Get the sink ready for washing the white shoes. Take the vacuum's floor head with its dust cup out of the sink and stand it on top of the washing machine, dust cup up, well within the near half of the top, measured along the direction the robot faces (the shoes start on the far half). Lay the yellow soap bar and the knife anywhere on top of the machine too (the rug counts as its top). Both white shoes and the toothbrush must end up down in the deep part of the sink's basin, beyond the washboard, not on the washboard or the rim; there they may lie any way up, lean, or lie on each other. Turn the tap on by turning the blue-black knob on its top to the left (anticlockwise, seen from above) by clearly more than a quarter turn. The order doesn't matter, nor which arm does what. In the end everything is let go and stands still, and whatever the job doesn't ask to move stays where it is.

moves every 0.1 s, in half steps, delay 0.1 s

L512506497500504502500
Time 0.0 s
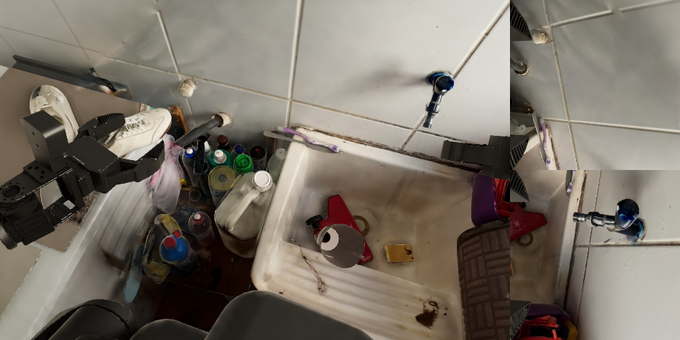C563 R585622319511581557599496485094e599555208 L447627336554529579582501443095e374649233

L525510492500508506500
L543518485499512510495
L553524481499514512495
L561528480499518512491
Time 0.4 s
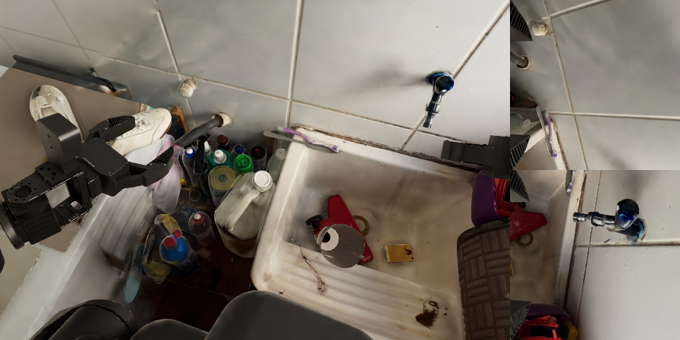C563 R585622319511581557599496485094e599555208 L453630334557532576579505439093e373648235

L564530478499520514493
L566532476499520514492
L568532476499520514495
L566532476499520514493
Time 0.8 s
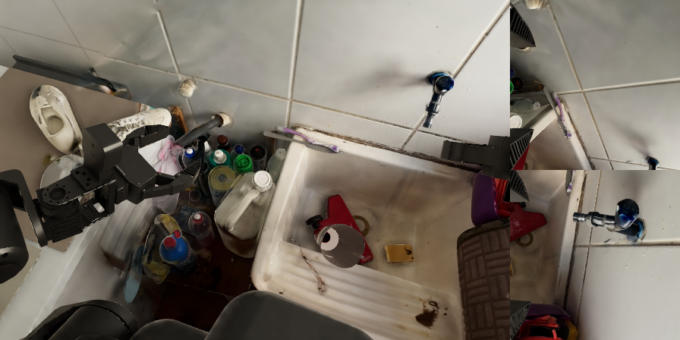C563 R585622319511581557599496485094e599555208 L465635330563538568569512429084e371642242

L566532476499518516495
L566532476499518514492
L566532474499520514494
L564534476499520514492
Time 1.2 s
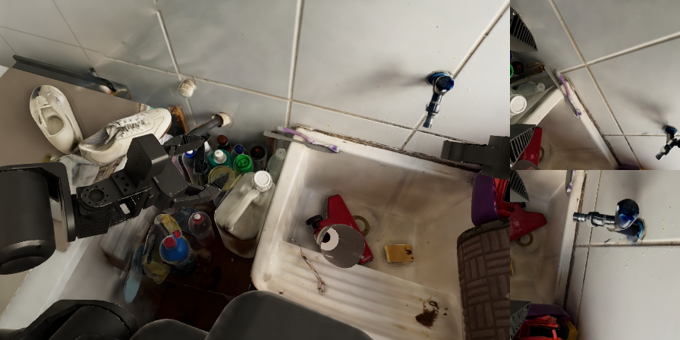C563 R585622319511581557599496485094e599555208 L478641326567544559558518421077e369632253

L564534476497520516495
L562534478497518516493
L561532480499518514495
L562534478497518514492
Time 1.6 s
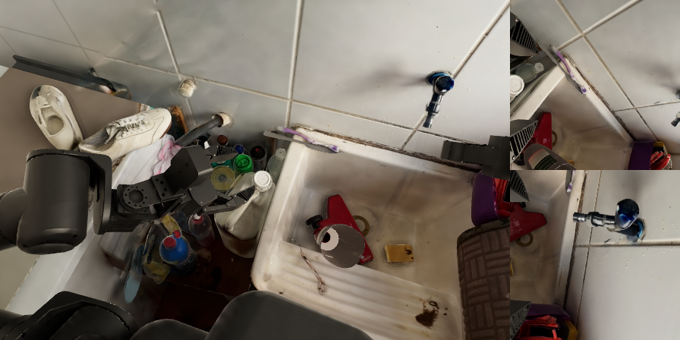C563 R585622319511581557599496485094e599555208 L492647321570551550545523414069e371617267

L560534478497518516494
L560534478499518516492
L561534480499518514495
L561534480497518514493
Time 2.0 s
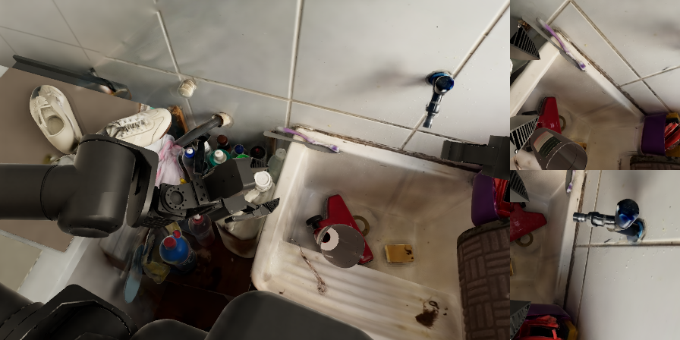C563 R585622319511581557599496485094e599555208 L504653317570559541530527409061e380600282

L559532480499518514495
L561528480501520514492
L563528480499518514494
L563528482499518514492
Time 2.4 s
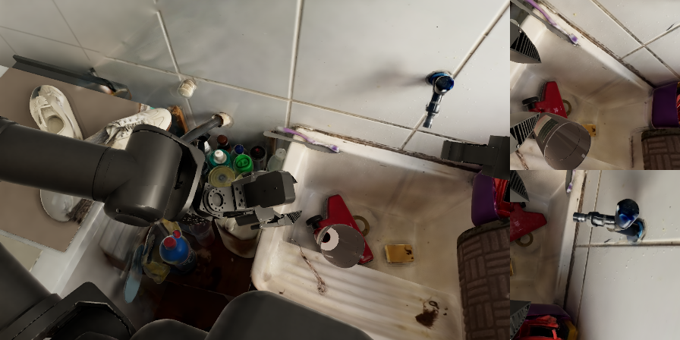C563 R585622319511581557599496485094e599555208 L517659313568566531515528405054e396588295

L563528482499518514495
L561526482499518514493
L557522484499516512495
L539516488499510508500
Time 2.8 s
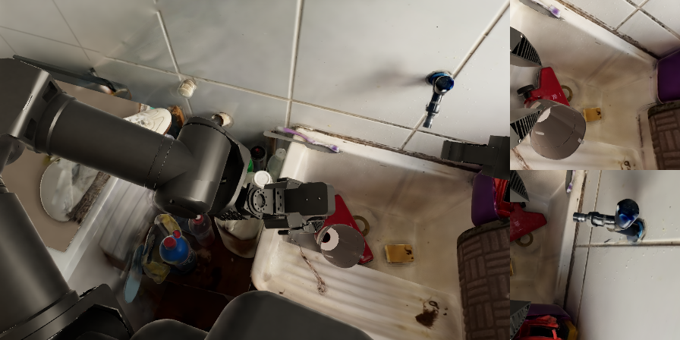C563 R585622319511581557599496485094e599555208 L529665309565573522500529404046e414582302

L531514490500508506495
L529514492500508506495
L527510492500508506500
L522508493500506504500
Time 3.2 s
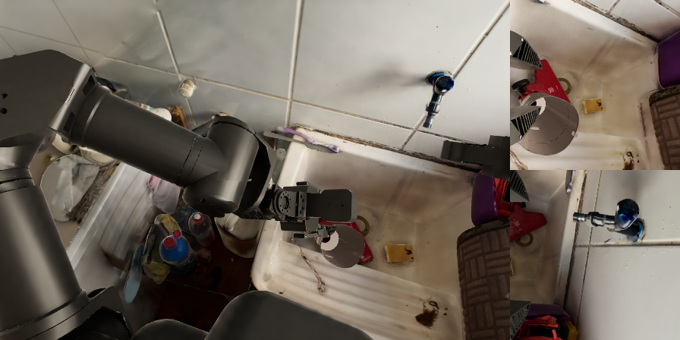C563 R585622319511581557599496485094e599555208 L535668306562576517492528404041e424580305

L516506495
L512506497500504502500
L512504497
L514502497500504502500
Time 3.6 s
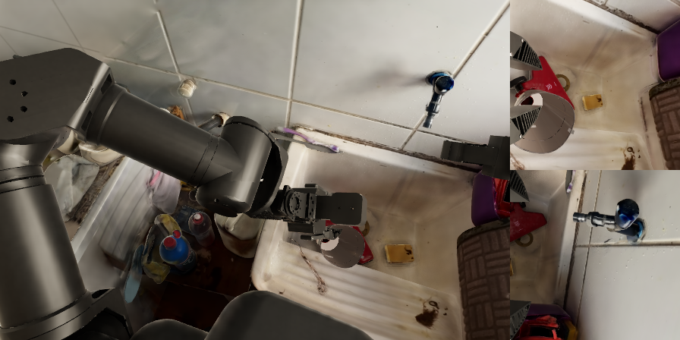C563 R585622319511581557599496485094e599555208 L538670305561578515489528405040e428580306

L512504497e520492499
L512504499502504502500
L508504499
L504500500
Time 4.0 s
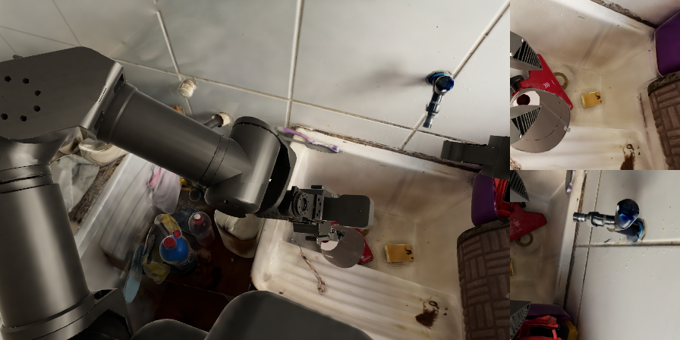C563 R585622319511581557599496485094e599555208 L541671305560578514486528405040e432579306

hold
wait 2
L510510501
L520518499500502502500
L526534496
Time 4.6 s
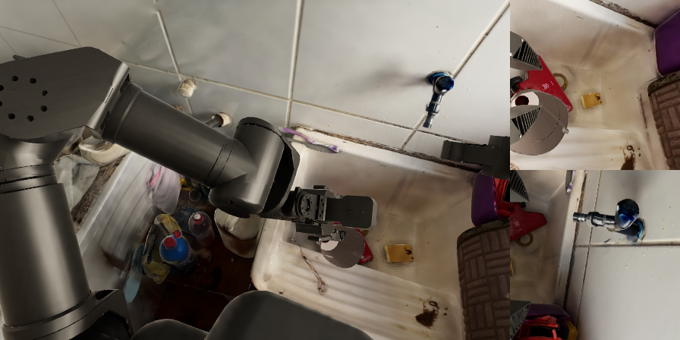C563 R585622319511581557599496485094e599555208 L542672305560579514486528405040e434579306

L530540500
L516546503
L505542508
L499542510
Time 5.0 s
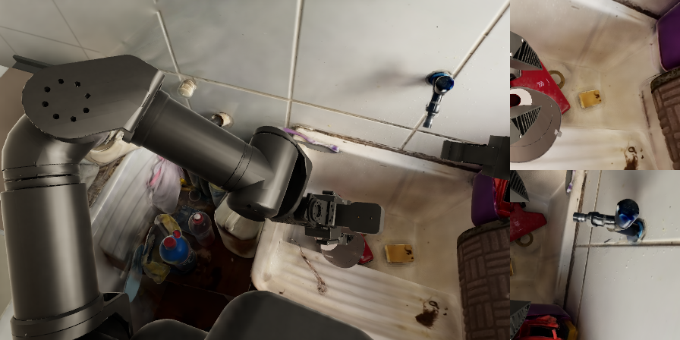C563 R585622319511581557599496485094e599555208 L547679305560579514485528405040e440583308

L501536508
L500528506
L502522506
L502518504
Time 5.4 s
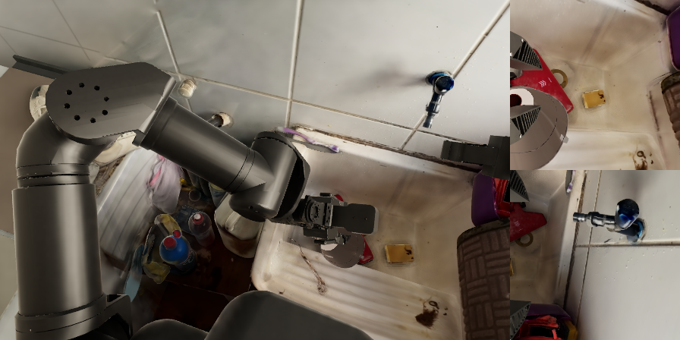C563 R585622319511581557599496485094e599555208 L547685307560579514485528405040e442588310

L500516504e497520508
L500514504e495520508
L502512502
L504512502
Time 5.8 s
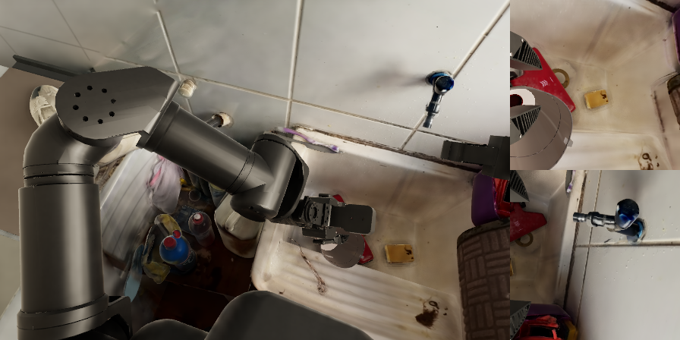C563 R585622319511581557599496485094e599555208 L547688308560579514485528405040e442591311

L502512504
L500508502500502498460
L500504500500502500460
L498502498498500500471
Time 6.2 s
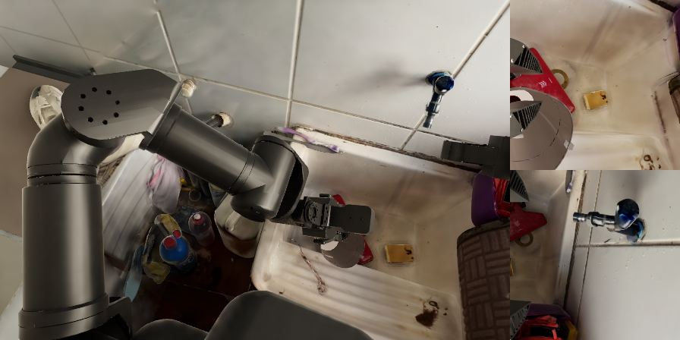C563 R585622319511581557599496485094e599555208 L547690308560579513484528405020e442592312

L500502502500500500490
L500500500500500500492
L500500500500500500492
L500500500500500500492
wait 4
L502486500
L502472500
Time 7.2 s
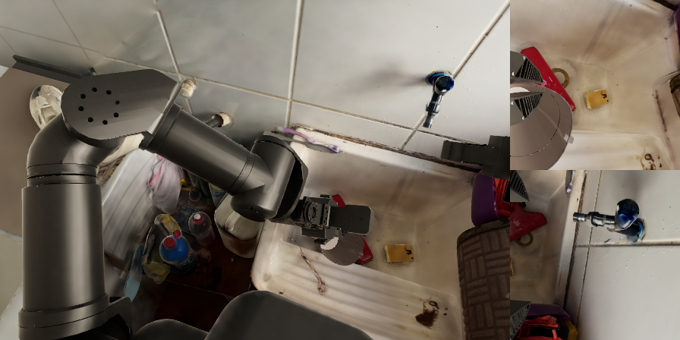C563 R585622319511581557599496485094e599555208 L547690308560579513484528405010e442591311

L502446498
L506424496
L508422495
L508422495
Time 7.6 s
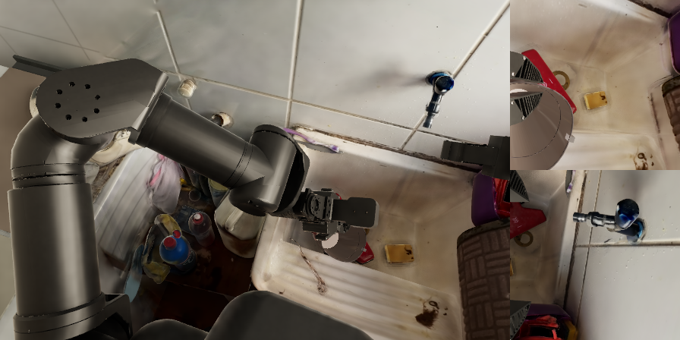C563 R585622319511581557599496485094e599555208 L546681308559580513484527405009e440586309

L506420494
L506414494
L506438494
L506440494
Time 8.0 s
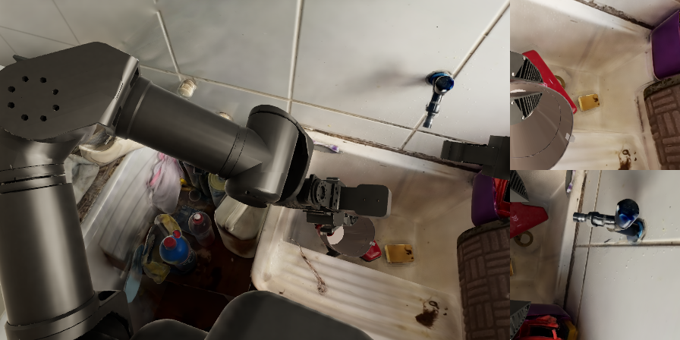C563 R585622319511581557599496485094e599555208 L546667308559580513484527405009e437578306

L502430494
L507414492
L508438495e487482487
L506438494e487484487
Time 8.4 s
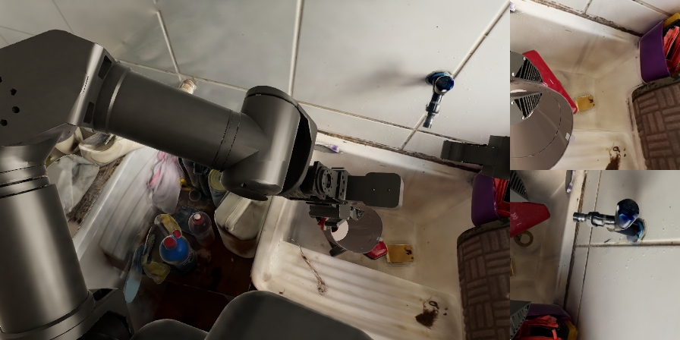C563 R585622319511581557599496485094e599555208 L546656307559580513484527405009e434572302

L503430492
L505414490
L506438494
L506436498
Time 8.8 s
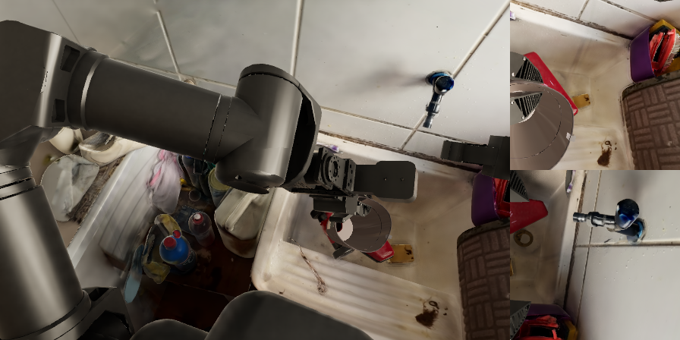C563 R585622319511581557599496485094e599555208 L546645305559580512483526405008e432567298

L502426494
L505410492
L506432498504500494493
L502436496502498494493
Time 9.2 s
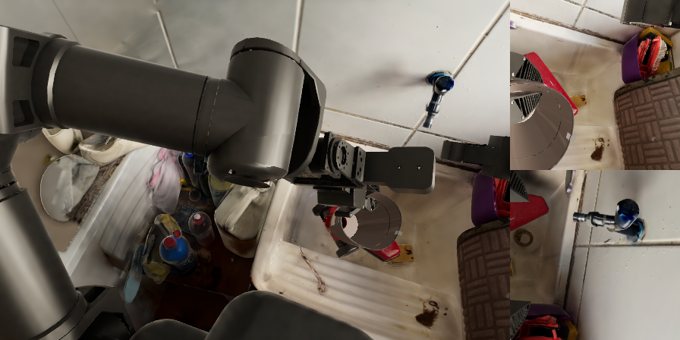C563 R585622319511581557599496485094e599555208 L545633303559580512483526405008e431562294

L499428490
L501410486
L504434494504500496493
L496440496504498496493
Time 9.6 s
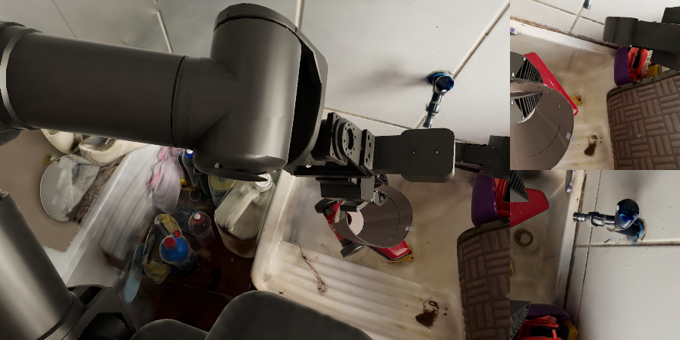C563 R585622319511581557599496485094e599555208 L544622301559580512484526405008e429558289

L486432495502494498493
L490426493502494496493
L482426503504488494493
L467430508504482496493
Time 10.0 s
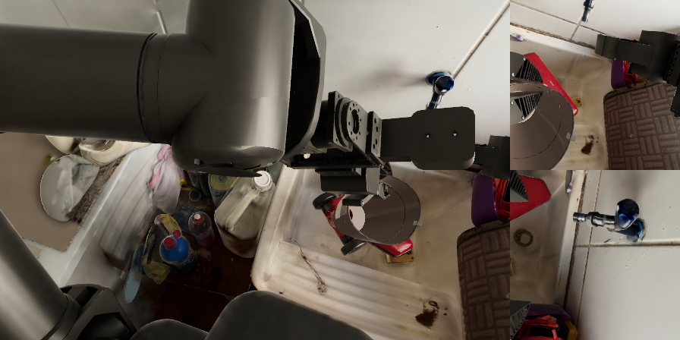C563 R585622319511581557599496485094e599555208 L541611300558580515488526404008e427554284

L475446508504488496493
L473454516504484496493
L457458521502476498493
L444456530502470498493
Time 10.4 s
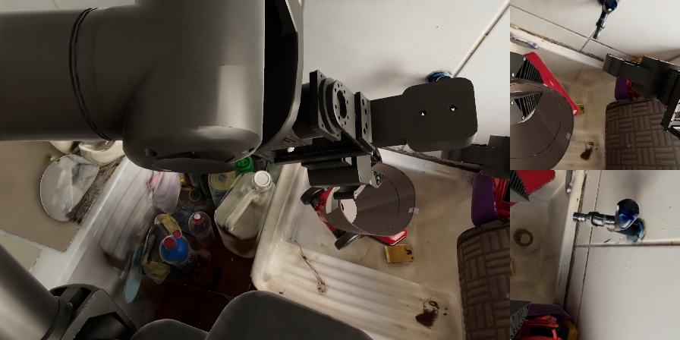C563 R585622319511581557599496485094e599555208 L534603301556580522500526404008e423551278

L442460534504468496493
L438466534504468496493
L438466534504468498493
L438468532502468498493
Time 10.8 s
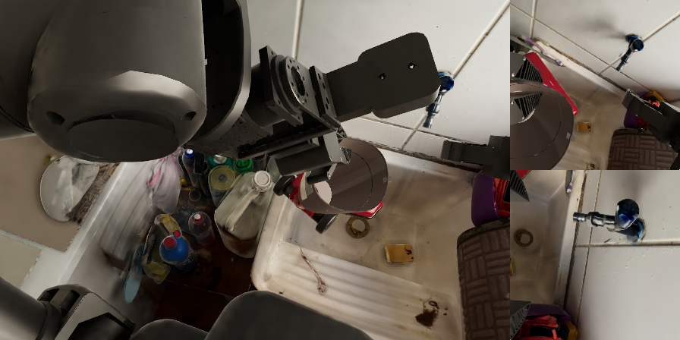C563 R585622319511581557599496485094e599555208 L522598307550580534521527406008e417549270

L438466534502468498493
L438466536504468498493
L438468534504468498493
R500504500 L436468530504468498493
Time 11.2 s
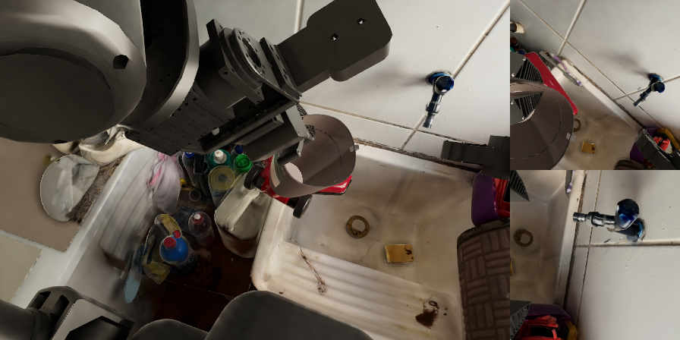C563 R585622319511581557599496485094e599556208 L509593313541580544542527413008e413547262

R500506500498496498500 L434470528502468498493
R500516498496492496500 L432472526504470498493
R498522496496490496500e511512509 L432474522504470498493
R498532494494484494500e513514511 L429478513504470498493
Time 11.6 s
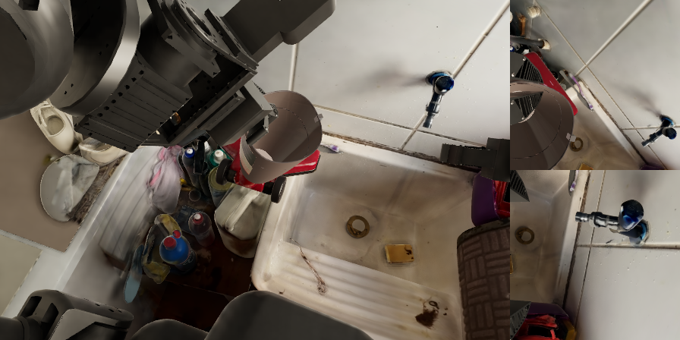C563 R585624319511581557599494489094e599556209 L496589317530580552560527424008e411545253

R496542494493480491500 L425482507502472500493e499492422
R494542494491482491500 L428482505502474500493e507490418
R495542492491480491500 L426482503504474500493
R497542492491480489500 L424486501504474500493
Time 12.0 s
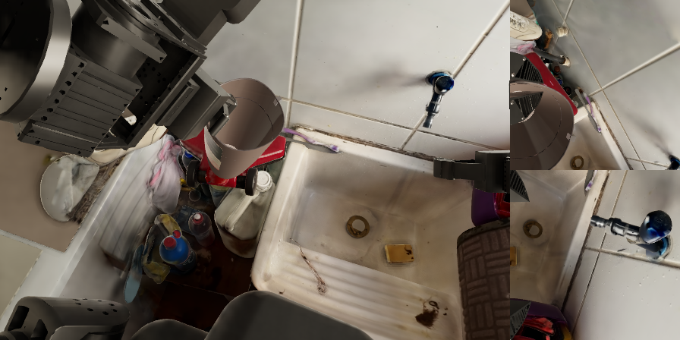C563 R585631318509583554599487502094e601558211 L482587318520580557573527437008e411544240

R497544492493480491500 L428490495502476500493e508502432
R495544492493480491500 L428490493502476500493e515502425
R495544492491480489500 L424490491504476500493
R495542492491480489500 L424492491504478500493
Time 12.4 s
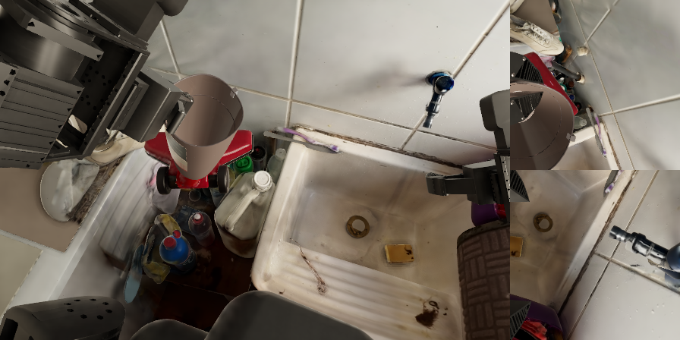C563 R585639317508585551597480517094e603560214 L467586317510579560583527450008e412544227

R495542492491480491500 L429494487502478500493e516508439
R497544492491480491500 L427492487502476500493e528506438
R497544492493480490500 L425492487504476502493
R495544490491480489495 L423492489502478502493
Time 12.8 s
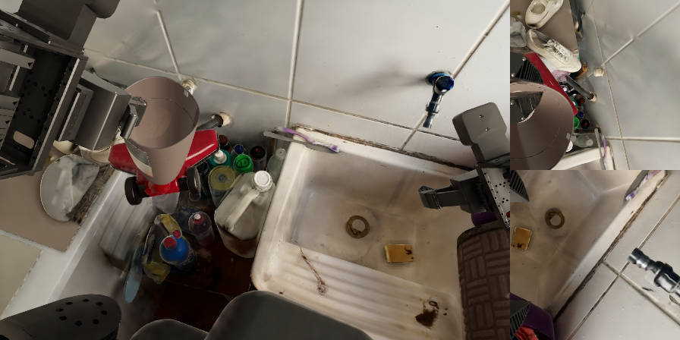C563 R585647316508588548591475532094e603561218 L453586314501579561589527464008e414546217

R495544490491480491495 L425494487502478500493
R497544492491480491500 L427492489502478500493e521508461
R497544490491480491500 L427492489502478500493e527506462
R495544492491480489500 L425494487502476502493
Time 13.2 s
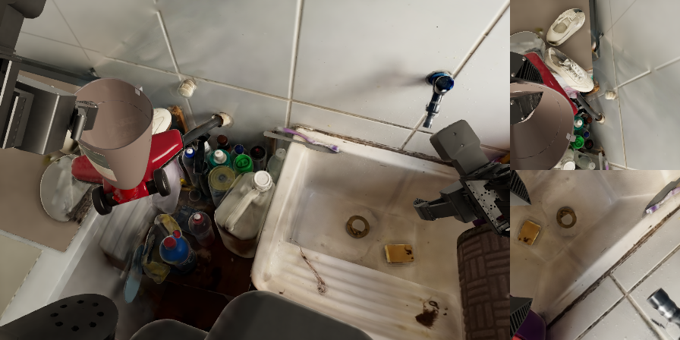C563 R585655315507590544584471546090e604563221 L438585312492579560594527477008e416548210

R495544492493480490500 L425494487502476500493
R495544492493480491500 L427494487502476500493
R497544490491480491500 L425494487502478500493
R497544490491480489500 L427492487502478502493
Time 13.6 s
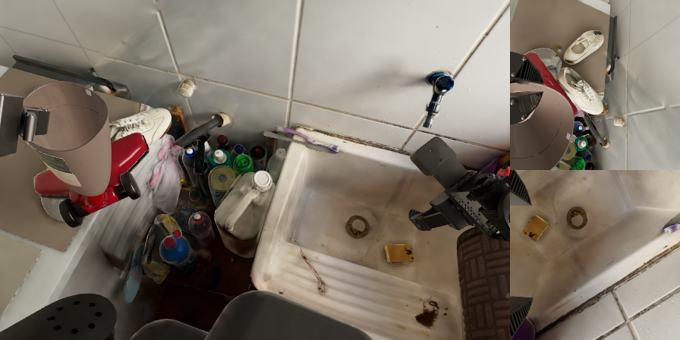C563 R584663314508591540574467559089e604565225 L424585309482580558596527493008e419549206

R495544490491480489500 L425492487502478502493
R497546490491480491500 L425492489502478502493
R497544490491482491500 L425494489502478500493
R499546488491482491500 L424496491502478500493
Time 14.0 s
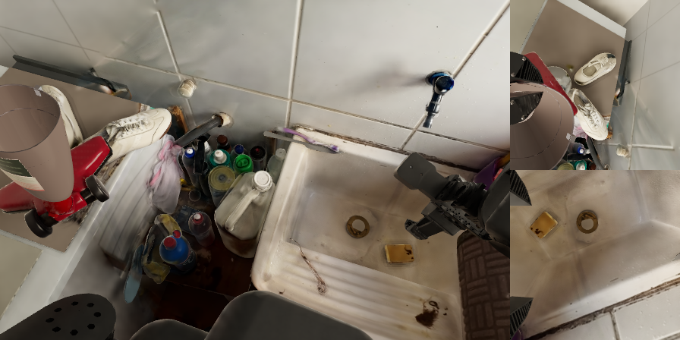C563 R584671313510593537562465570089e603566230 L409585306473580554596527507008e419550204

R499546490491480489500 L422498491502480502493
R499546490491482491500 L424498493502480502493
R499546490491484491500 L428500495502482500493
R503546490491486491500 L426502497502482500493
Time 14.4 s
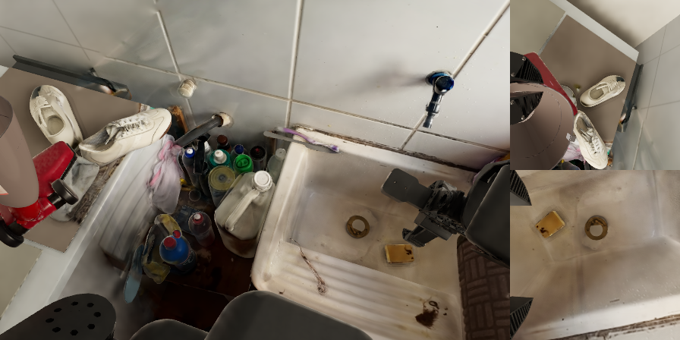C563 R584680312512594533550466580089e601568236 L395586304466580550594527520008e418550204

R503546492491486491500 L424504497502482502493
R504544494491486491500 L426506499502484502493
R504544494489488491500 L428510501500486502493
R504544494491488491500 L428510501500486502493
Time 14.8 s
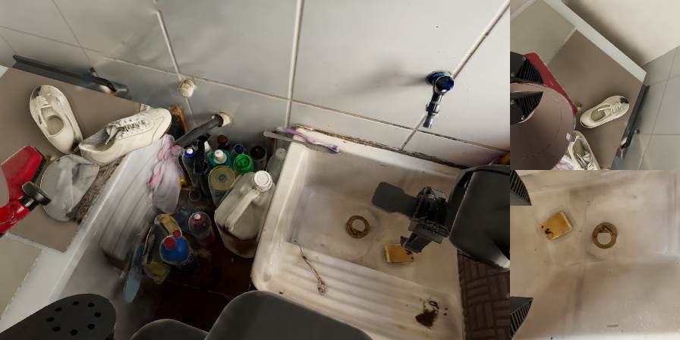C563 R585688311515595528539468586089e599570242 L380588304460580546591527531008e415551206

R506544494491488491500 L428510503500486502493
R509546493491490491500 L428512505502486502493e457512517
R508544497491490491500 L428512505502488502493e455514517
R508544497490490493500 L431514506502488500493
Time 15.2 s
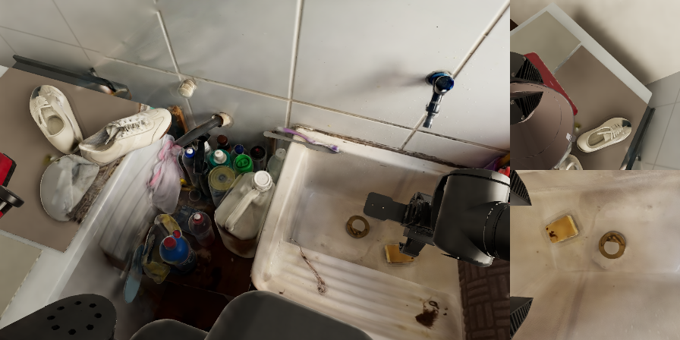C563 R586697310519595524530471591089e596573249 L366592304456580541587529539008e408552209

R508544497490492493500 L429512505500488500493
R510544495491492491500 L428514503500488502493
R508544497491492491500 L428514503500488502493
R510544495491492491500 L428514505500488502493
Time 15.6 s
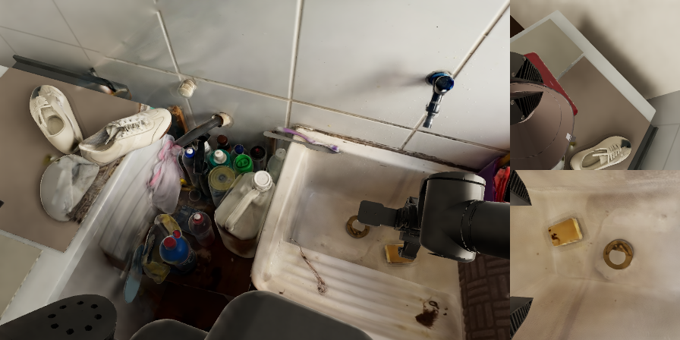C563 R588705309523595519522476594089e592577255 L352596305453580537584528546008e402554213

R510544497491492491500 L428514505500488502493
R510544497491494491500 L428514503500488502493
R510544497490494493500 L428514503500488502493
R510544497490492493500e497540522 L429512505500488502493
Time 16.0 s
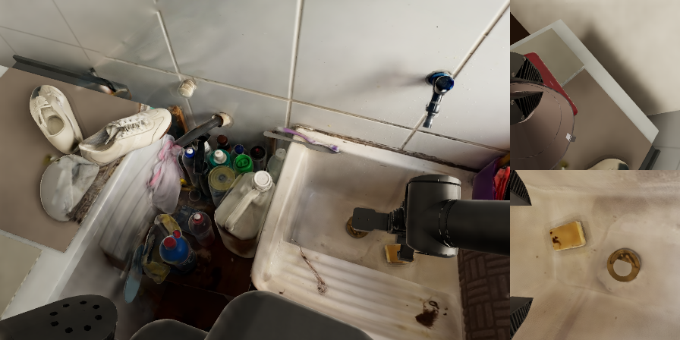C563 R590714309528595515516481597089e588583262 L338600305450580532580529552008e396556218

R510544497491492491500e497544520 L429512505500488502493
R508546495491494491500 L426512505500488502493
R508544497491494491500 L428514503500488502493
R510544497491492491500 L430514503500488502493e490502537
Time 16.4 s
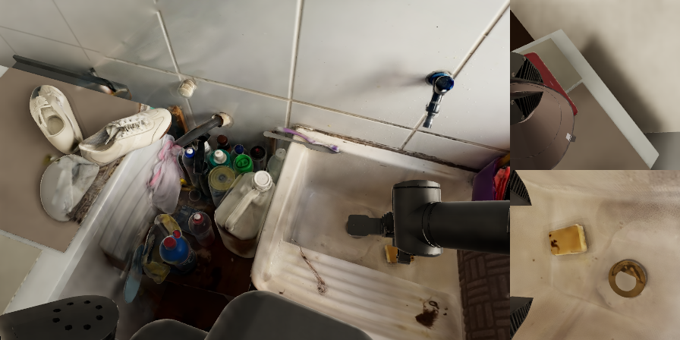C563 R592722309532594510509486599089e587591266 L324604306447580528576530558008e390559225

R512546497491492491500e495548516 L428516503500488502493e491500542
R510544497490494493500e501550512 L430512501500488504493
R508544495492496493500 L438518500500488502493
R508538499492494493500 L450518503500492502493
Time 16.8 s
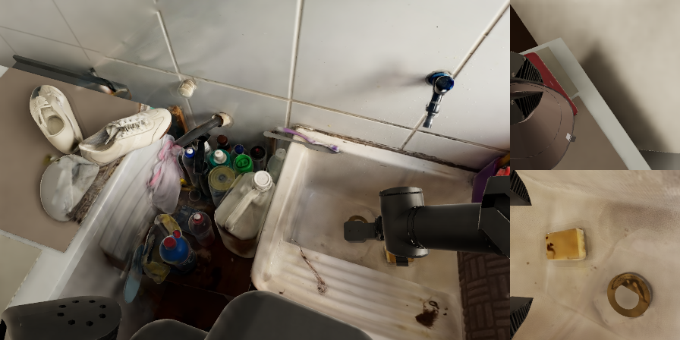C563 R594731308537593506503492600089e585600270 L311608307445580523571530563008e387560232

R506532496492494493500 L458518501500494502493
R506524498494496496500e506534500 L464512500500494502493
R504514498e518528493 L480504501
R502514496498500498500 L488506499
